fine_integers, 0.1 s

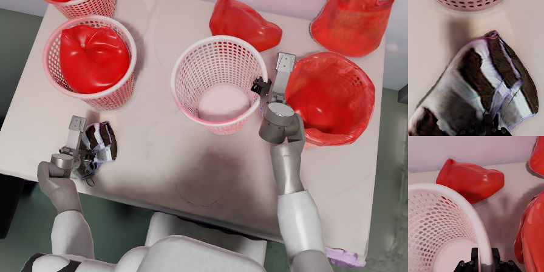R 611 -74 312, 73 14 -67, 4 -98 -17, 17. L 336 478 52, 42 6 -90, 0 -100 -6, 9. Camera 109 5 1355, 27 6 -96, 21 -98 0
61117,-7390,31241,-27225,546,-11782,1741,33579,47777,5188,-30084,209,-6693,950

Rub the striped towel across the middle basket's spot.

61104,-7397,31247,-27220,547,-11790,0,32929,45445,4501,-30471,784,-6567,0
